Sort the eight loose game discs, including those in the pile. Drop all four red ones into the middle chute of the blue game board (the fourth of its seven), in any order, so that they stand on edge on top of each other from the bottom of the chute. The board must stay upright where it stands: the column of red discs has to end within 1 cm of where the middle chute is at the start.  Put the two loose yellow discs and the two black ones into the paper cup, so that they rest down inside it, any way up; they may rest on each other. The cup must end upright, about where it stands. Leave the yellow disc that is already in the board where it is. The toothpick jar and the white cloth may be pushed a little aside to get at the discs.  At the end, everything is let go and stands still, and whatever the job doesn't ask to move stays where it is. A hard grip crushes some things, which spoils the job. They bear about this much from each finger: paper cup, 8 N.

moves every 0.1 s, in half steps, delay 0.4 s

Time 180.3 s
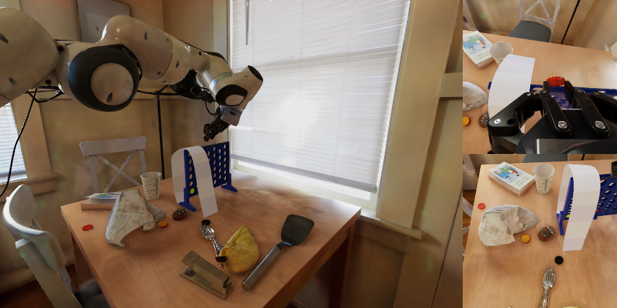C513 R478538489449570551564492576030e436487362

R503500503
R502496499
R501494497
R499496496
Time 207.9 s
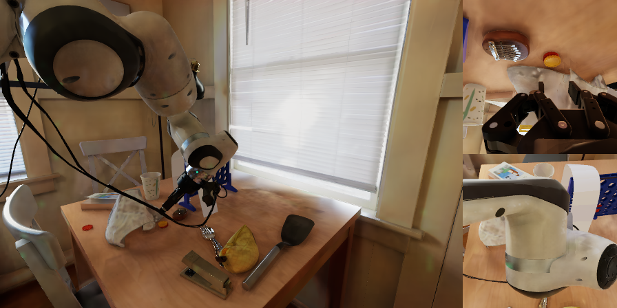C513 R444592431433573509486499401045e450477332

R510530505
R511526507
R511520507
R511516507
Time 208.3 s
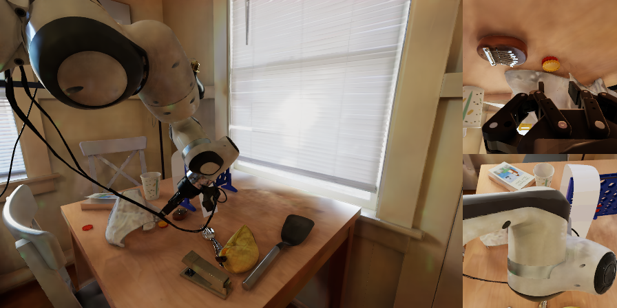C513 R443595430431572509487499401045e452480332

R511514507
R511514507
R511514507
R510514505
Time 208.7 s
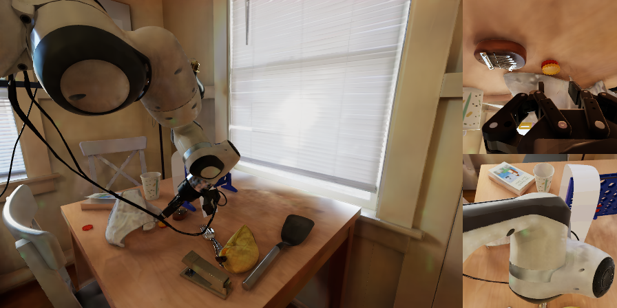C513 R443597430430570509487500401045e452482332

R506512504
R503508503
hold
hold
R501498497
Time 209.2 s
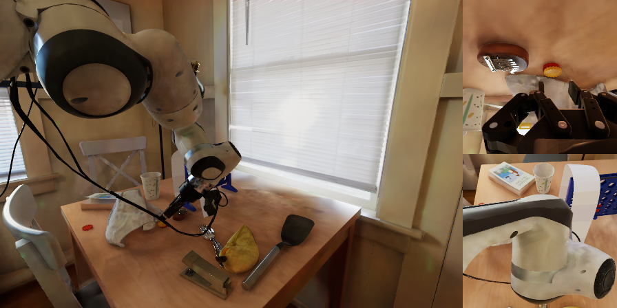C513 R444598431430571510487500401045e453483333

R501498496
R499498496
R499498496
R499498496
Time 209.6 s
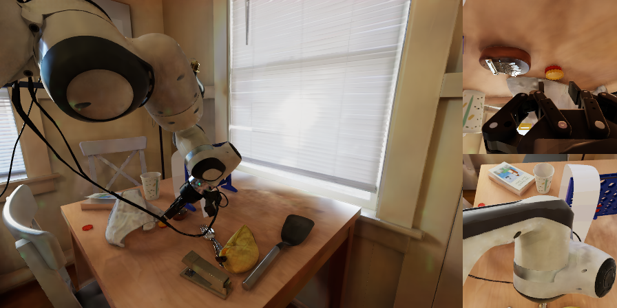C513 R444599431430571509487501401045e453484334

R499498496
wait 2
R495506497
R493512498
R489516499
R489516499
R486520502
R487522504
R487524506
R488524508
R490522509
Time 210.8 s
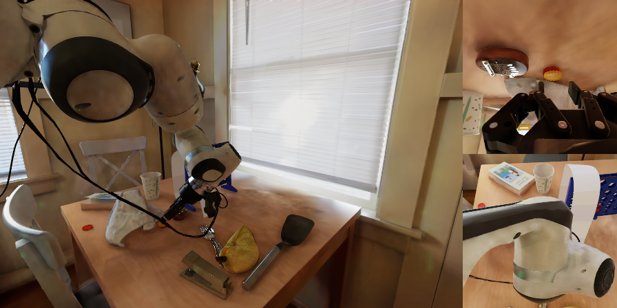C513 R444600431430571509488500401045e453484334

R493518511
R497516509
R499514511
R499514511
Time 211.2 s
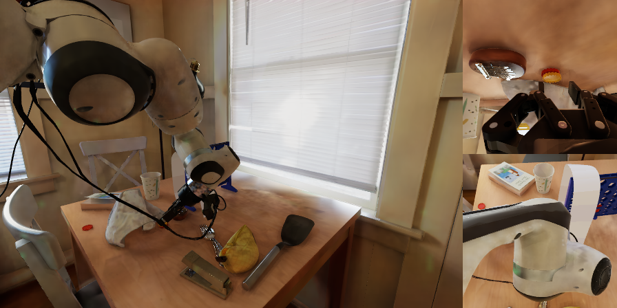C513 R442602430429570507489499401045e453485334

R497512509
R496508506
R498504501
hold
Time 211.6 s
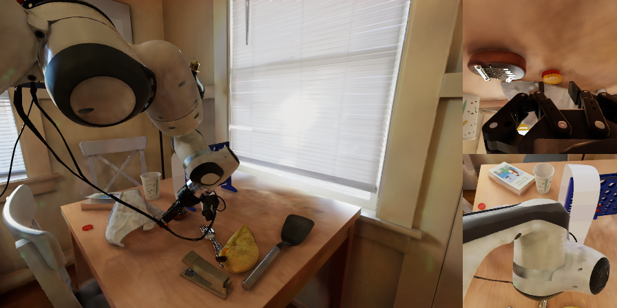C513 R442602430429570508488499401045e453485335

hold
hold
hold
hold
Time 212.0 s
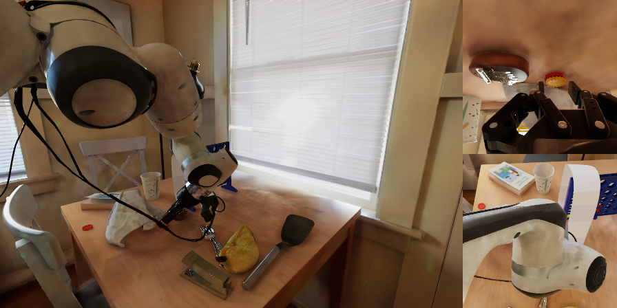C513 R441604431430571509487500401045e453486335

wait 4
R500498500498500501460
R500498500498500501460
R500498500498500501460
R500498500498500501470
R500498500498500501470
R500498500498498501470
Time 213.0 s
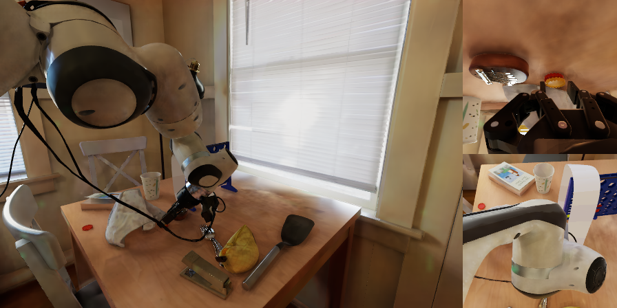C513 R442604431430571509487500401036e453486335

hold
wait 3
R500468506499500498490
R499440511501502496490
R496402533500504481490
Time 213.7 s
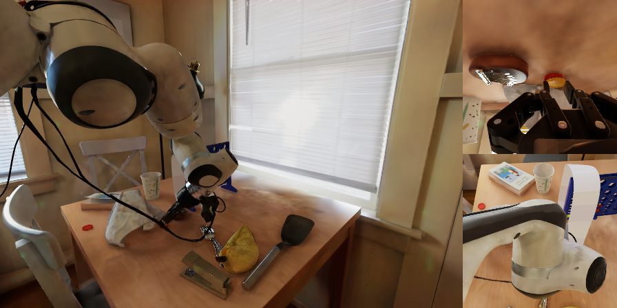C513 R442604431430571509487500401030e453486335

R491374549499508471490
R479362566499510458490
R470368575498512450490
R458384585497514446490
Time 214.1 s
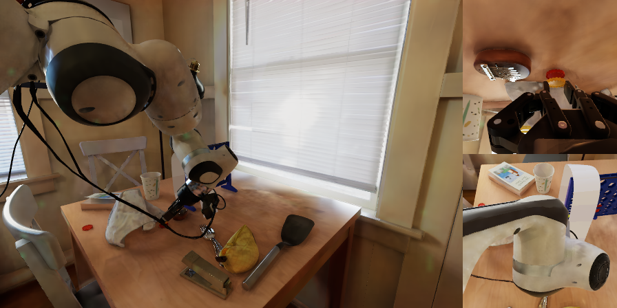C513 R442601433431572509487500401030e452483335

R451400589497514444490
R452430585497512453490
R458456577497510459490
R467476572497510465490
